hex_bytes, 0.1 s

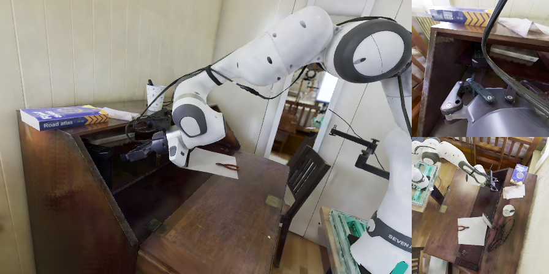R -215 315 628, -86 48 15, 16 -1 99, 77. Camera 461, 5 32 95, 99 -17 0

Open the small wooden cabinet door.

7E889D7C67E27EA8150E8
